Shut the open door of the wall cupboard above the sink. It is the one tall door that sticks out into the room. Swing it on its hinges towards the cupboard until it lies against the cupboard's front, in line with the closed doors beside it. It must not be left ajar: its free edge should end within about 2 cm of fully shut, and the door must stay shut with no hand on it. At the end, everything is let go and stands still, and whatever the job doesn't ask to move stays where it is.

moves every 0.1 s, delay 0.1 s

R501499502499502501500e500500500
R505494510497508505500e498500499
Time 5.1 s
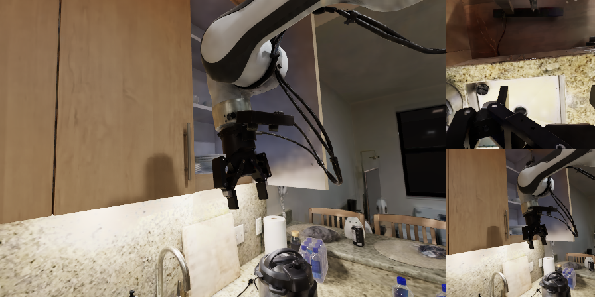C495 R515520355514599495424507436088e590448274

R510487521494517511500e497500497
R517476535492527519500e494500496
R525462551491536527500e492500494
R535448564492543533500e491501493
R548434574494547538500e489501492
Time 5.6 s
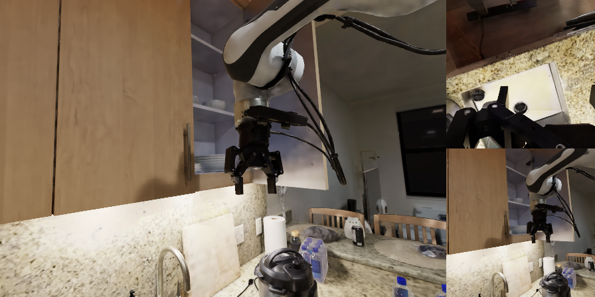C495 R522513367488598485408483464088e589448273

R564421579498550541500e487501491
R580409580502551543500e486501491
R560431555503536530500e489501493
R571426549506534529500e489501494
R581419543509534530500e487501495
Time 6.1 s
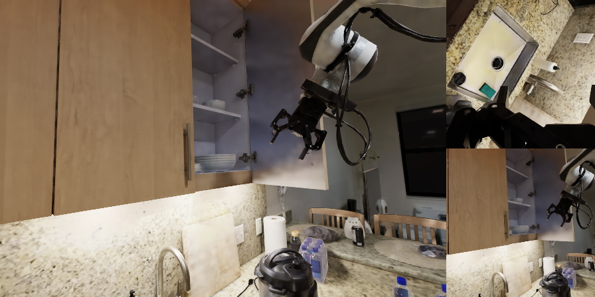C495 R547489392443582504419443512088e585448270

R602406540513538533500e485501495
R582428527510529523500e489501496
R583430516511526521500e489501497
R574435507511523518500e490501498
R571438503511521517500e490500499
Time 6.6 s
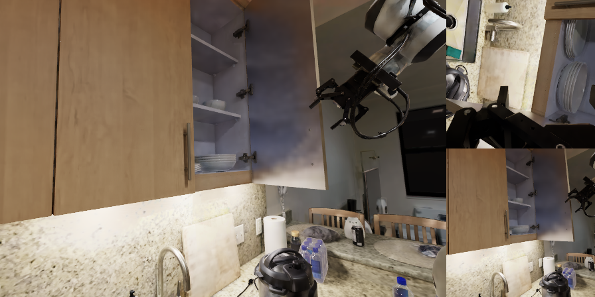C495 R580462403429557541451418528088e581449268

R557451500509517513500e492500500
R532469499505510508500e495500500
R511482500502504505500
R500490501500501503500
R499492501
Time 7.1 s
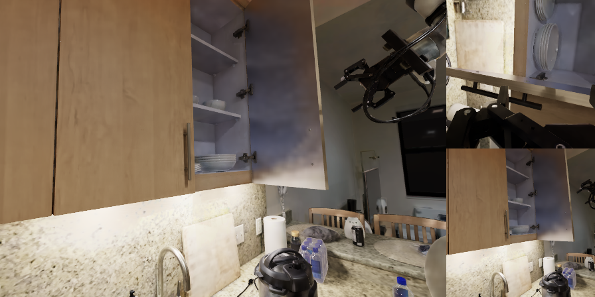C495 R597449403431544558466410527088e579449267

R499492501
R499492501
R499493501
R499496501
hold
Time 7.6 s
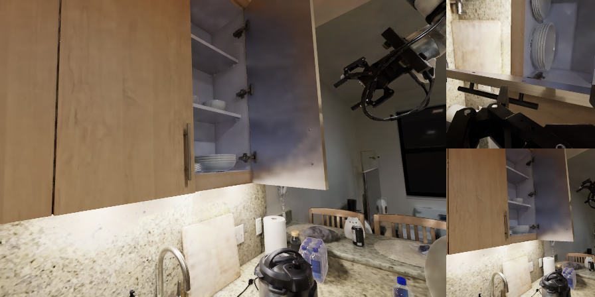C495 R597448403431542558468409527088e579449267

hold
hold
hold
hold
hold
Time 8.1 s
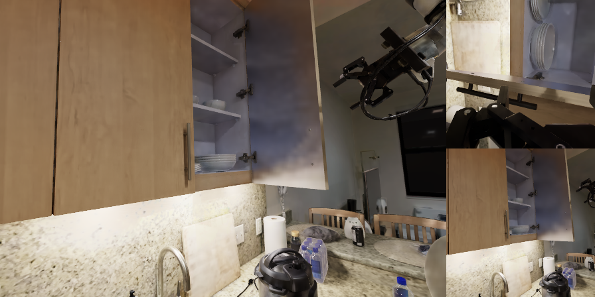C495 R596447404430542558468409527088e579449268

hold
hold
hold
hold
hold
R505500507501500500460
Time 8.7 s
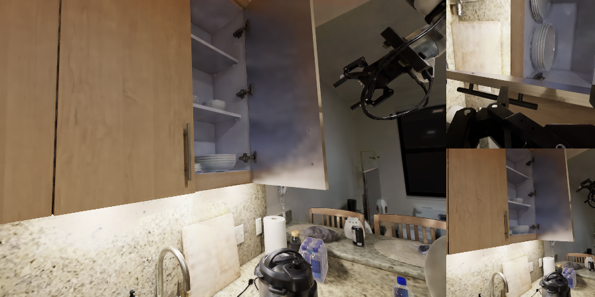C495 R597447404430542558468409528088e579449268

R511500514501500500460
R517500528501500500460
R521500540501500499460
R517501554501500499460
R510501563501499499460
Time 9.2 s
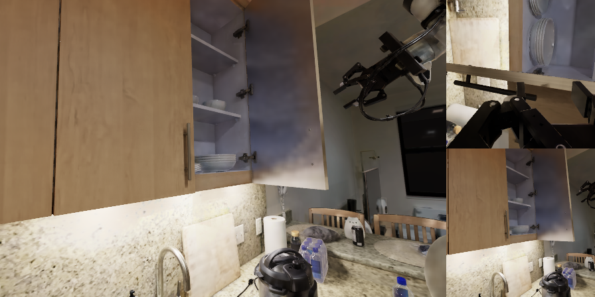C495 R600447410430542558469409528050e581447274

R493500566501499498460
R479499566501499498465
R464497553502500497475
R456495538502501498485
R453494516502502499495
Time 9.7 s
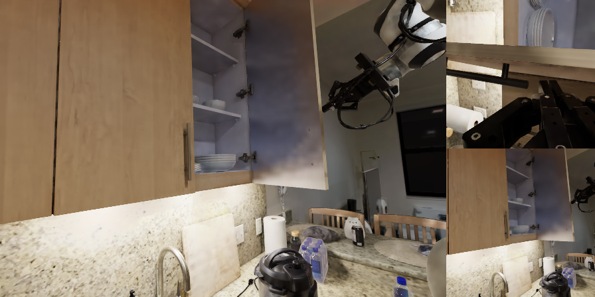C495 R593449431429543556467410527000e585446289

R454493498501503499500
R451494484501504500500
R445497473501504500500
R434500467501505500500
R426503464501506499500
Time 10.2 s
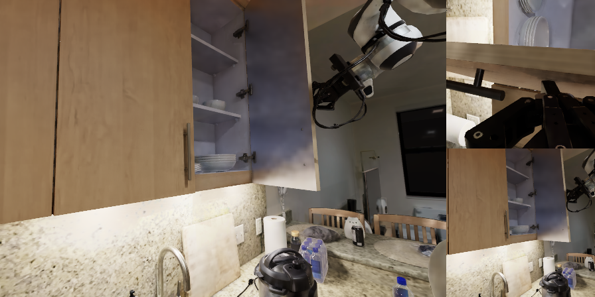C495 R574446431429542556468409527000e581446284

R420505467501506499500
R418507470501507499500
R419508477501508499500
R422508484501508499500
R424507492501508499500
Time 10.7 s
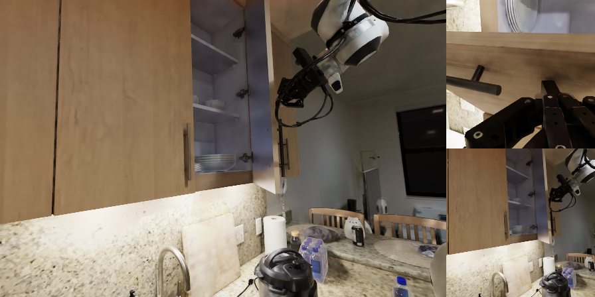C495 R546446424431543559468410529000e574448272

R425505499502508500500
R427504507502508500500
R427502513502508500500
R431501520502507500500
R434498527502506500500
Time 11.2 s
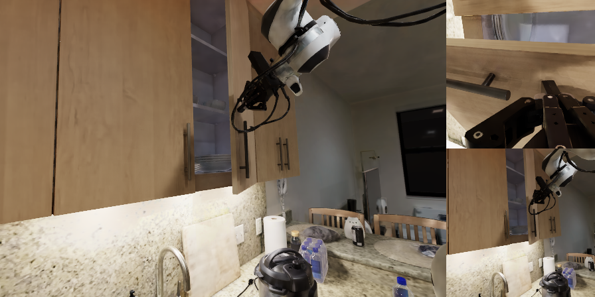C495 R512448426436543563471410532000e569449272

R442496532502505499500
R449494536503505499500
R457493535503504499500
R463492533503503499500
R471491528503502500500
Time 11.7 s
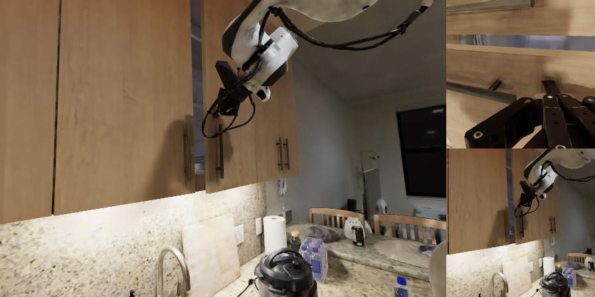C495 R493450435438544565471410534000e566447283

R477489523504501500500
R485489515504501500500
R490490509504501499500
R494491504504502499500
R495492501504502498500
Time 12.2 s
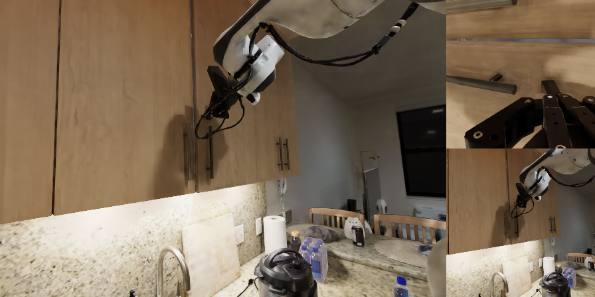C495 R488449441438544565473410534000e567447292

R496493499504502498500
R496494498505501498500
R496495498504501498500
R498498498
R499500498
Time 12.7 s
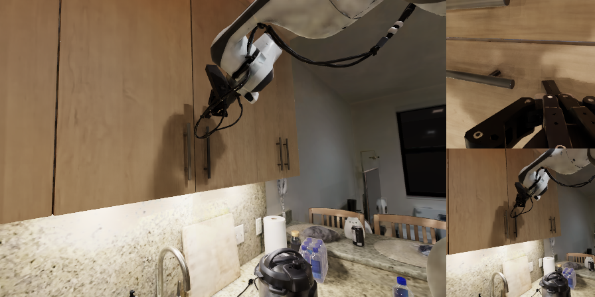C495 R487447442439542567472409532000e567447292

hold
R501501498
R501501498
R501502499
R502502499
R502502499
R502502499
R502501499
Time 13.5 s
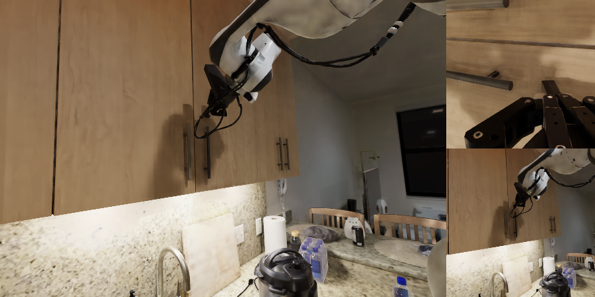C495 R487447441439542567472409531000e567447292

hold
hold
hold
hold
R506500494500500500514
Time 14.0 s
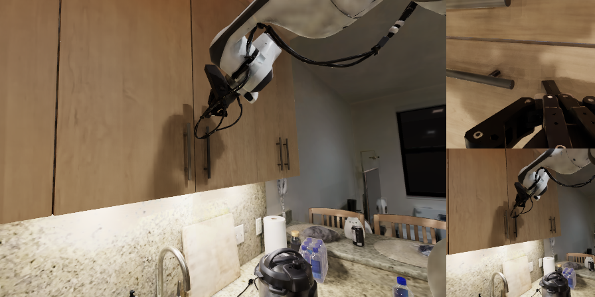C495 R487447441439542567471409531000e567447291

R512500488500500500507
R523500477500500501540
R531500467500499501531
R537501457499498500540
R541502452499497499540
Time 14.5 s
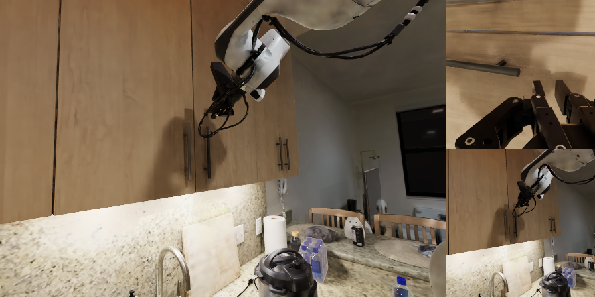C495 R494447437441541569474409532025e567447285

R537503453500497499540
R532504456500497499540
R522506465500497499540
R514507473500496499530
R505507482500496499521
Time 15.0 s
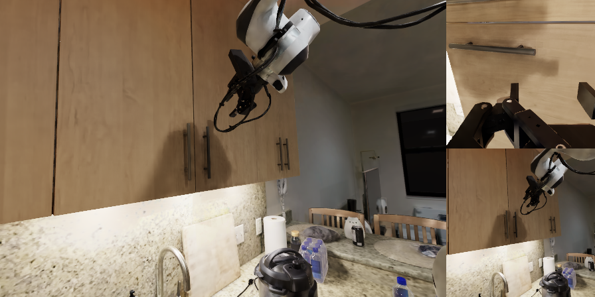C495 R509446423442542570474409532076e567450267

R499506489500495499512
R495504494500495499500
R493503496499495500500
R493502497499495500500
R493502497500495500500
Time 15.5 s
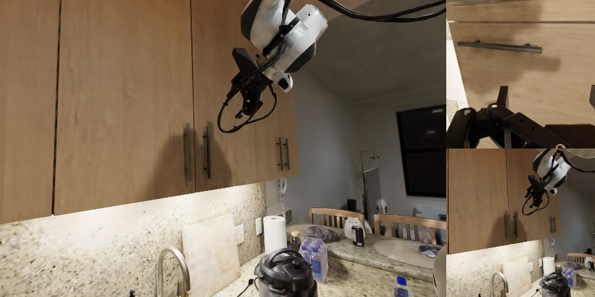C495 R510447421442542570473409532088e567451264

R495500499500496500500
R497499500
R498499501
R499498502
R499498502
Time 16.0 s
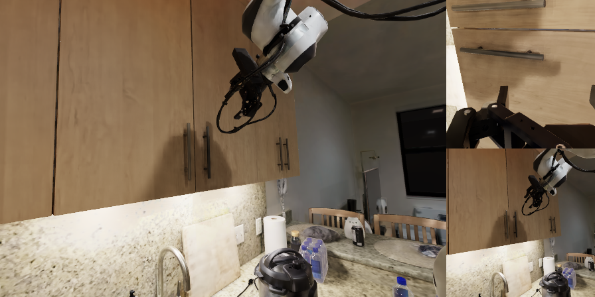C495 R509448420439542567472409532088e567451264

R500498502
R500498503
R500498503
R500499502
R499500502
R499501502
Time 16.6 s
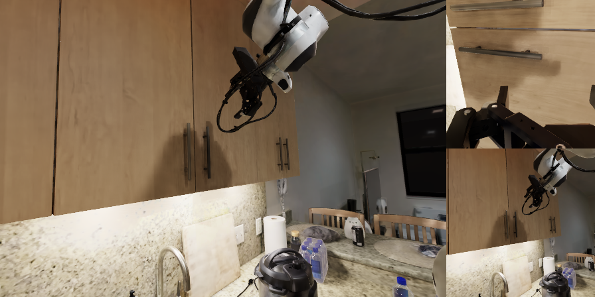C495 R509447420439542567472409531088e567451264

R499501501
hold
hold
hold
hold
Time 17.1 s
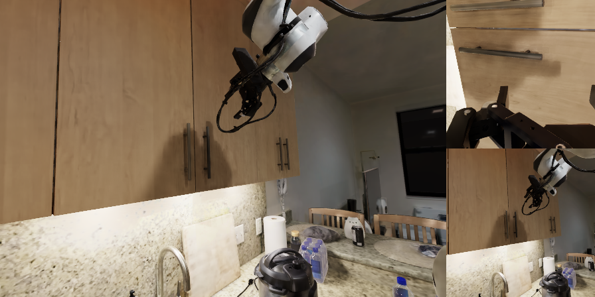C495 R509447420439542567472409531088e567451265

hold
hold
hold
hold
hold
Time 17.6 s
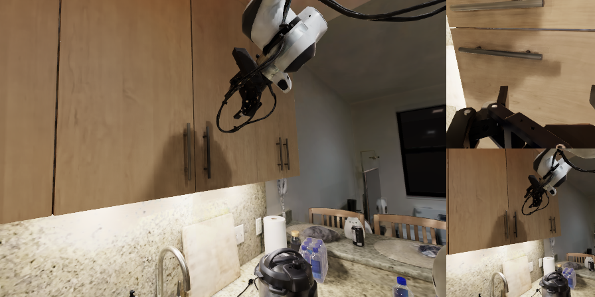C495 R509447420439542567472409531088e567451265

hold
hold
hold
hold
hold
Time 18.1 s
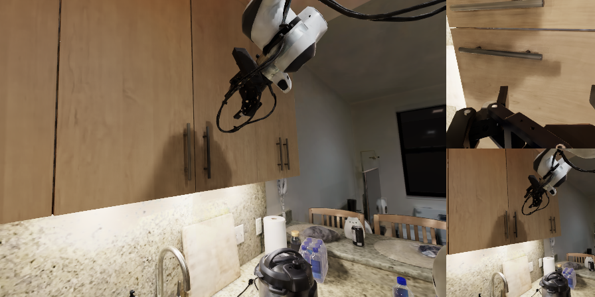C495 R509447420439542567472409531088e567451265

done
